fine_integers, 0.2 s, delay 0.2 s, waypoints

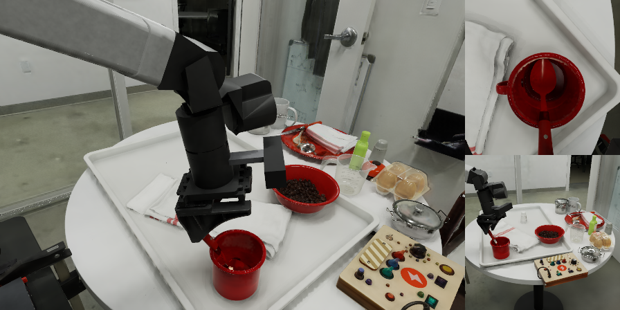R 291 -101 124, 14 -14 -98, -76 -65 -1, 42. Camera 83 -366 449, 63 59 -50, 70 -71 4
29110,-10129,12439,27761,-12850,2811,4227

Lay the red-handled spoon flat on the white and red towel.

29047,-10476,12152,27715,-12946,2894,4218
